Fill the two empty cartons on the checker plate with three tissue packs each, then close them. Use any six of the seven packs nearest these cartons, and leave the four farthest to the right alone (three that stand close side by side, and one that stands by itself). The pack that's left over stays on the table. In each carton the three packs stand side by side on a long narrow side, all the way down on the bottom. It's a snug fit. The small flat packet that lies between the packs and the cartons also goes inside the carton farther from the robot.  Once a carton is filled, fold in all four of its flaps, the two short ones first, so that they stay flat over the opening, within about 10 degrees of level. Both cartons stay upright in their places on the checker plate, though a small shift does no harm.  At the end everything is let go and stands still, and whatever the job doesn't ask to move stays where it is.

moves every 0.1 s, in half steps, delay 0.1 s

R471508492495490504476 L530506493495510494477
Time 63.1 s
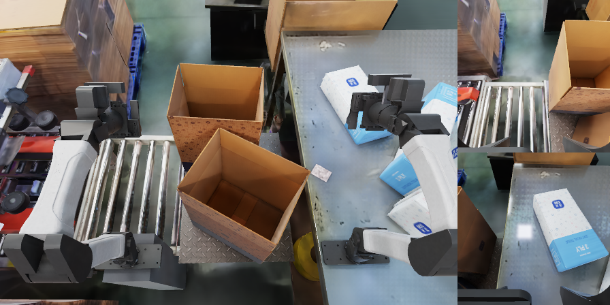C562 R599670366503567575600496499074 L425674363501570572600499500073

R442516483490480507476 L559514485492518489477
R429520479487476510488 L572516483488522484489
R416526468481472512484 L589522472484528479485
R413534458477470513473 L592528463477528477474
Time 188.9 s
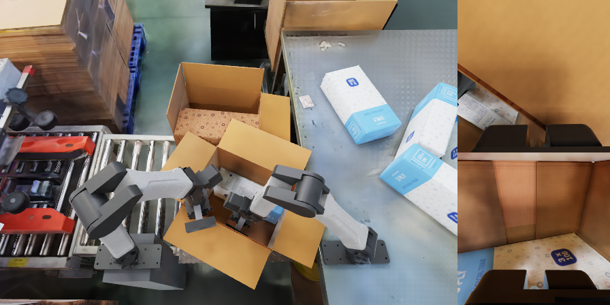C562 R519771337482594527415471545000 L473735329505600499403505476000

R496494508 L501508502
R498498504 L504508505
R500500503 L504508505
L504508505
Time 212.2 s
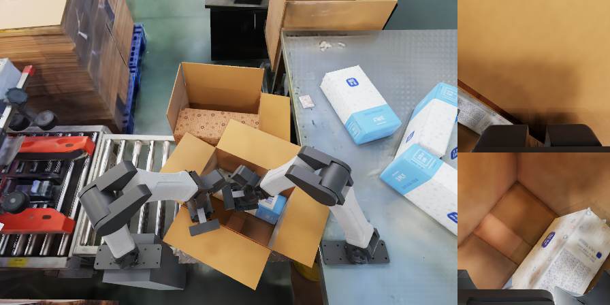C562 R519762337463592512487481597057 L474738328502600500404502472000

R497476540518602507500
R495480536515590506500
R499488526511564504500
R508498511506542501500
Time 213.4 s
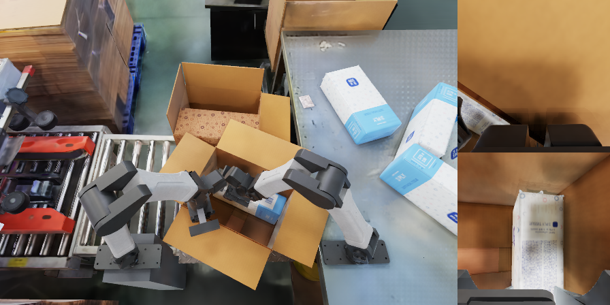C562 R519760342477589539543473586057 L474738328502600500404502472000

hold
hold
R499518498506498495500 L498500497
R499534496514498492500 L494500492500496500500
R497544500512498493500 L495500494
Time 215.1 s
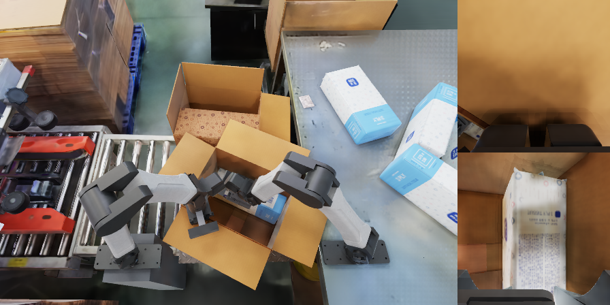C562 R523767343486588545542464583057 L473740326502600500404502471000

R522432581526510501500 L434526450479504529500
R520424580521508501500 L435526451481504527500
R519416578518506504500 L438524452481504527500
R517408575515506504500 L441524455482504526500
R516406574515504504500 L443524458484504525500
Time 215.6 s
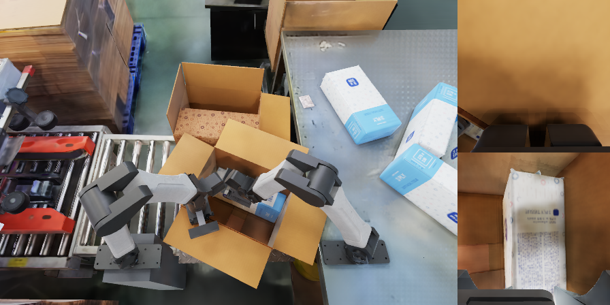C562 R522765344484589543543467584057 L472740326502600500405502469000

R515408569515504504500 L446524458484506525500
R505428556515500506500 L451524465484508522500
R486452531508498511500 L455522471487506520500
R474478502500492510500 L461522475489506518500
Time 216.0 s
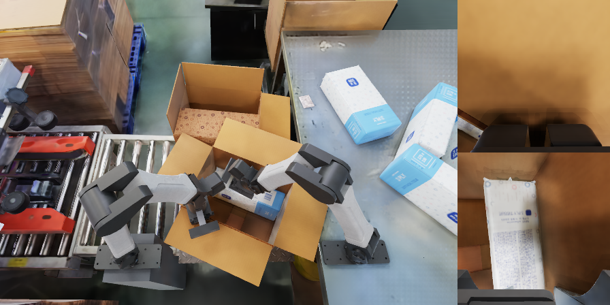C562 R525758350484588545546466582056 L472740326502600500405502468000

R472484493497490512500 L464520479492506516500
R469490486494490512500 L474514485492506513500
R470494480493488510500 L480508487494506509500
R474496479493490510500 L487504490495506506500
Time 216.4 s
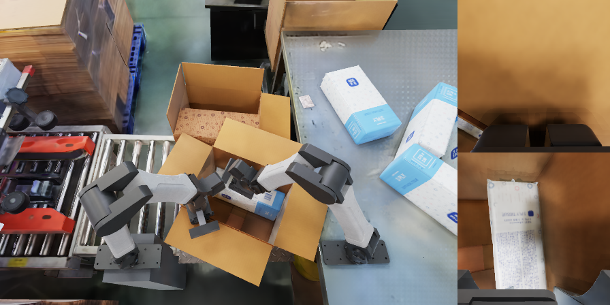C562 R524758349483588544546468583055 L473740327502600501405502469000

R478496484494492509500 L488504491495506506500
R484496485493494508500 L494500495496506505500
R485498484493494508500 L498496497497506502500
R486498481493494508500 L500494497
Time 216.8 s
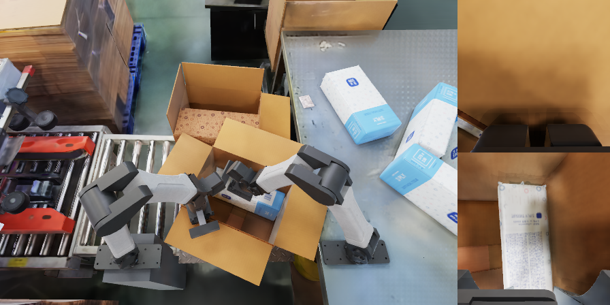C562 R522759347481589542544469584055 L473740327502600501405502469000

R486500478490494507500 L504490499497504500500
R487500480490494507500 L508488501499504498500
R490500483492496506500 L508488501
R492500486494496505500 L508488501
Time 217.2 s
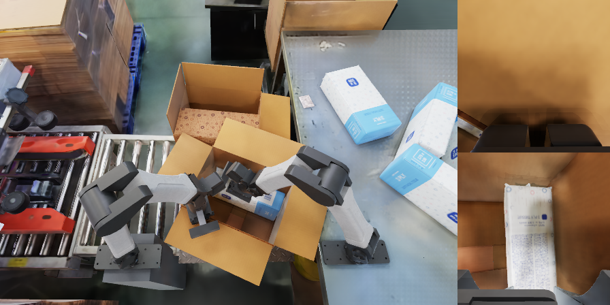C562 R521759346479589540543471586055 L473740327502600501405502469000

R493498488494496505500 L508488501
R496498488494496505500 L508488501
R497498490495496504500 L508488501
R497498490495496504500 L507490502
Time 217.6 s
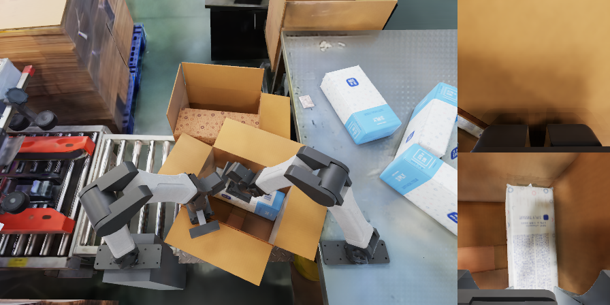C562 R521759346479589540543472586055 L473740327502600500405502469000

R498498491495498504500 L505492504
R500498493 L504492502
R499496496 L504492502
R500496500 L502494503
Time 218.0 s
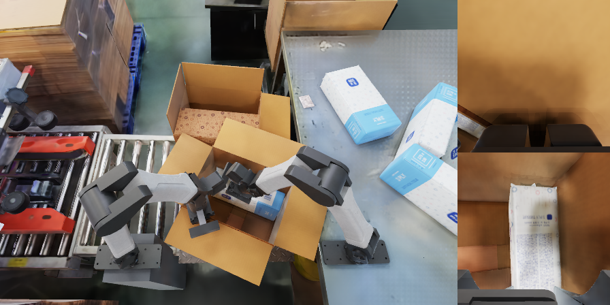C562 R520759344477590538542474587055 L473739326502600500405502470000

R498494501 L502494503
R498494504 L501496502
R498492504
R496492505
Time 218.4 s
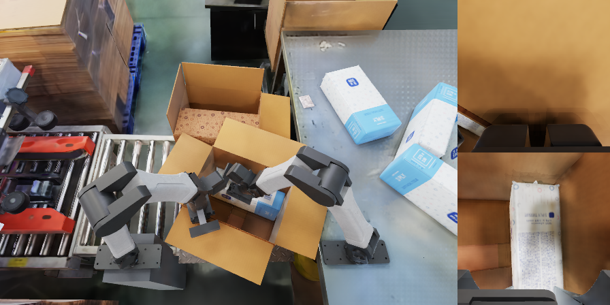C562 R521760344478590537542475587055 L474739327503600500404503470000

R496492505
R496492505
R496494505
R497496502
hold
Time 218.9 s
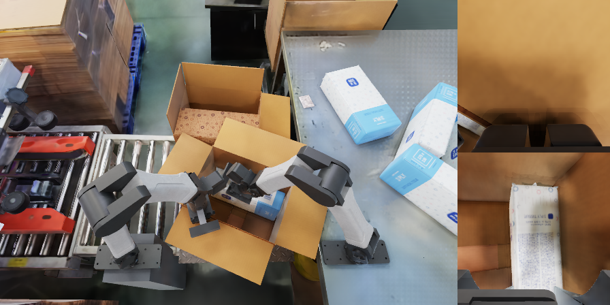C562 R520759344477590537542475587055 L474739327503600500404503470000

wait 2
L497470500
L497440500
R498498501501486494500 L493410498500494500500
R498496501503472488500 L488396497498488501500
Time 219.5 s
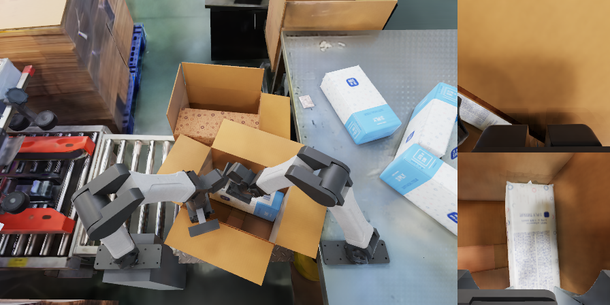C562 R520759344477590537542475587055 L474733327503600501405503470000

R498494504504452479506 L460416500497474502500
R496494505504438472506 L430436503493462508500
R490492507506424468506 L399462509492452509500
R490492510505416464500 L386474521493448508500
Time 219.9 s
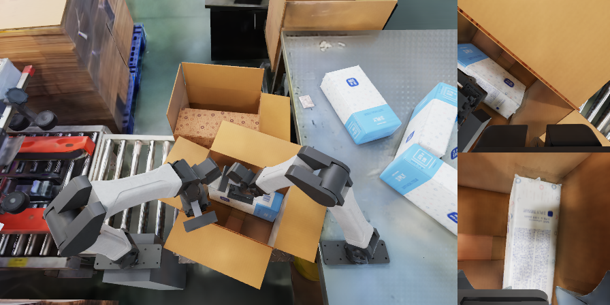C562 R521758345478591534520470593061 L467716327504600502409505460000

R496500511504408459506 L397488526496452505500
R501506512503404455505 L410500523497458502500
R509516516504400452507 L434514515495468504500
R513526518504400449500 L449520509495476504500
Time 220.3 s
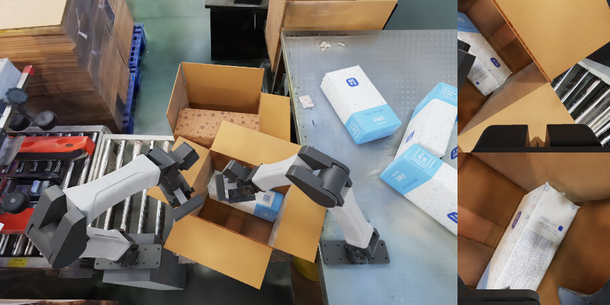C562 R520755348479593530482467593068 L454711332504600502419504442000

R520534523503400448506 L471524502495486504500
R521540527503402448500 L483524500497490502500
R525544529503408450500 L490522500498494501500
R527544532501414452500 L491522502498494501500
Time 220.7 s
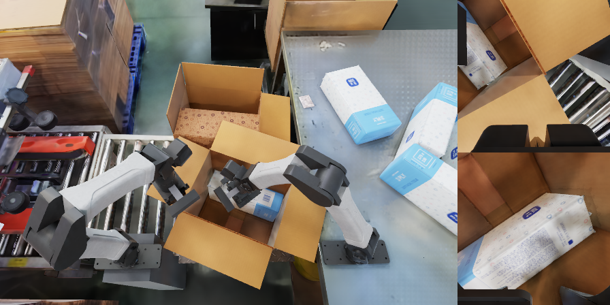C562 R519755352484596524438471573073 L451711332503600501422503437000

R529542535502426456500 L491522502498494501500
R528538534503434460500 L492522503498494501500
R524534525501452469500 L495518504
R519530516502468476500 L502514509
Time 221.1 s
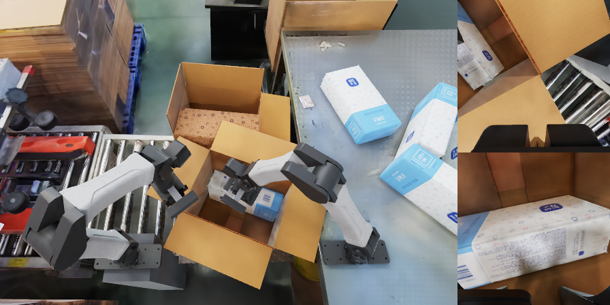C562 R521757356490597521414481547073 L449712331502600500423501436000

R517530510501482482500 L506510511
R519530508501488484500 L506508511
R519530508501492484500 L503506508
R519530508502494486500 L501504502
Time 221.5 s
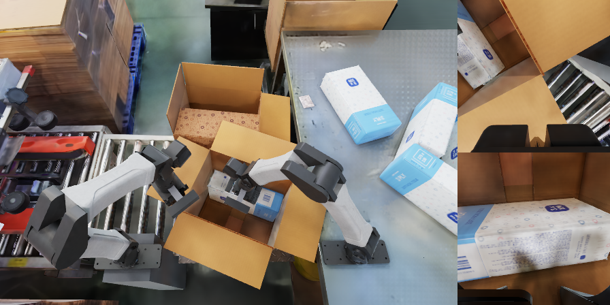C562 R521757357492597521409484539073 L449713332502600501424502435000

R519526506500496487500
R517516502501500492500
R511506504
R506502505
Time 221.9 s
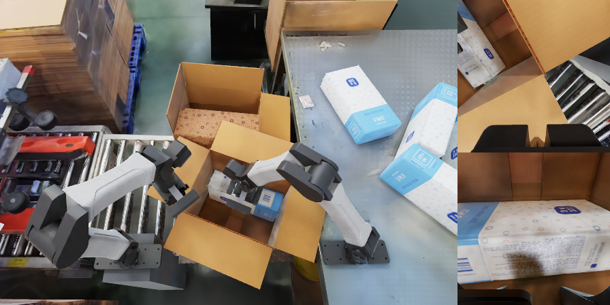C562 R522760357496598521408488536073 L449714332503600501424503435000

R506502505
R506500505
R506500505
R505502504
R505500504
R504500505
R505500504
R505500504
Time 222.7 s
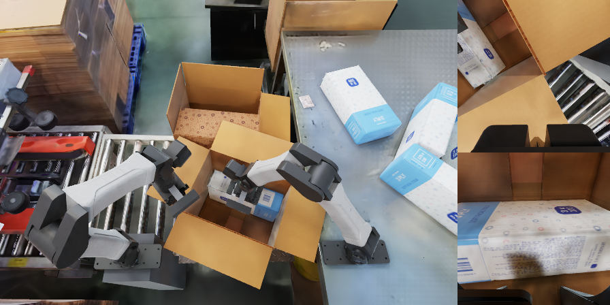C562 R523760357496598521408489536073 L449714332503600501424503435000

R505500504
R504500502
R504500502
R504500502
R504500502
R504500502
R504500502
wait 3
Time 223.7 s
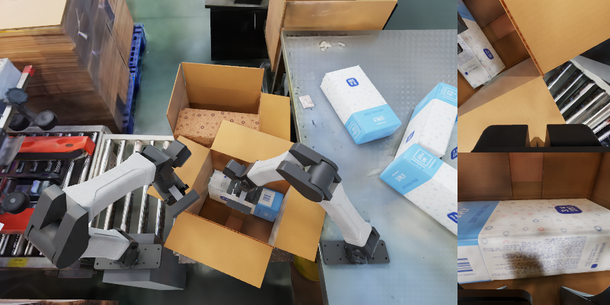C562 R523760357497598521408489537073 L449714332503600501424503435000

hold
hold
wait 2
R493516498
R489530498500496500500
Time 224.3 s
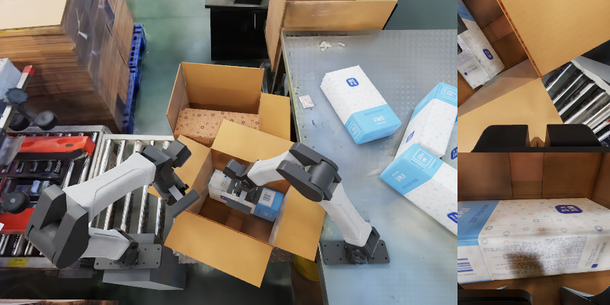C562 R523760358497598522408489537073 L449714332503600501424503435000

R494546485493496500500
R495554471488496501500
R493546448478498504500
R495550424470500503500
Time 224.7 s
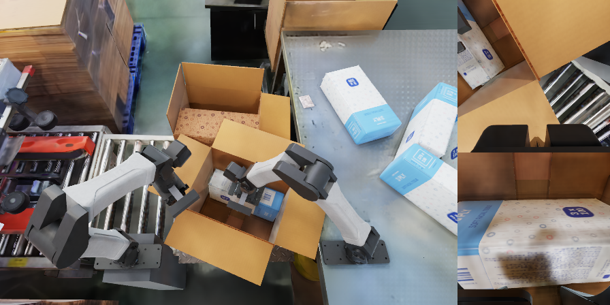C562 R525764358500598522408491538073 L449714332503600501424503435000

R486542405468504504500
R477534387466508505500
R484530386470518503500
R487526384470526500500
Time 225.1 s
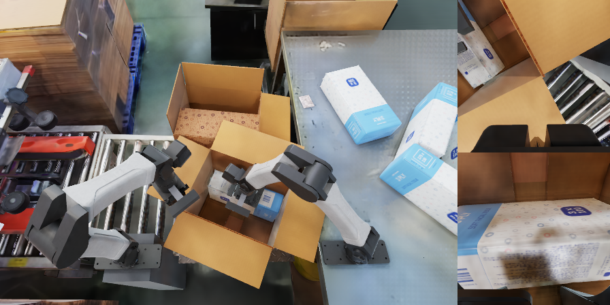C562 R524764356500597523410490542073 L449714332502600501424502435000

R497528394465532494500
R508532404459538489500
R504538416451528479500
R501540422447518473500
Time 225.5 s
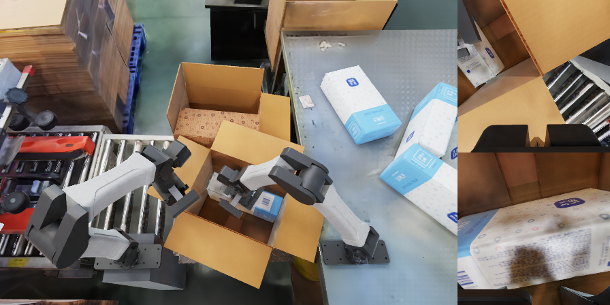C562 R524763354507597523418493557074 L449714332502600501424502435000

R489544433450502477500
R478546444455492487500
R473544451462488496500
R469538459470482507500
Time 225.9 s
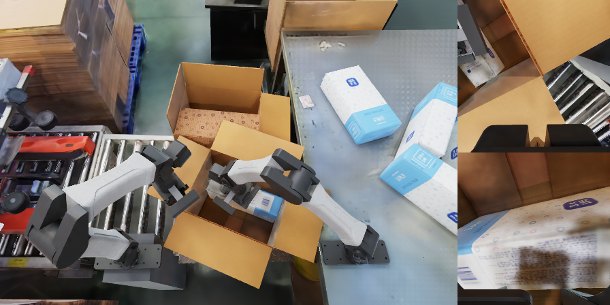C562 R524765354524596512422512561073 L449714332502600501424502435000

R465534467477478513500
R461532472480476517500
R459532473483476518500
R463528475483476518500
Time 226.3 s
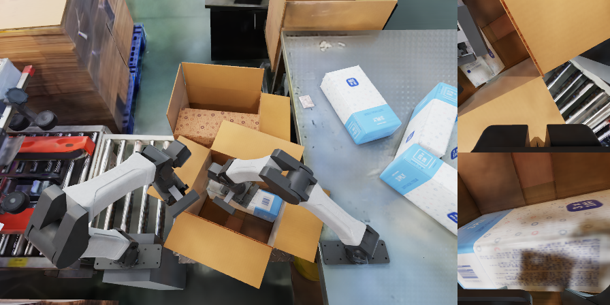C562 R524765354525596511420514558073 L449714332502600501424502435000

R469526479485478516500
R473522481486480515500
R476520481485482514500
R474520479484484515500
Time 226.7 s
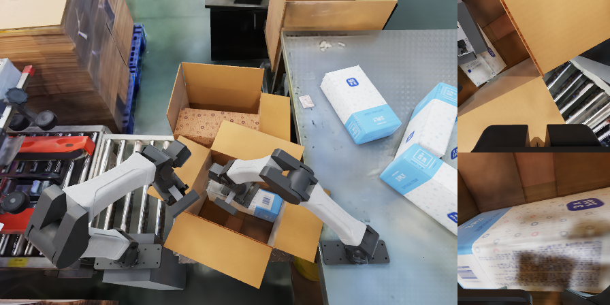C562 R524765354524596512418513555073 L449714332502600501424502435000

R474520479485486514500
R476520478485488514500
R476518478485488514500
R475518477485488514500
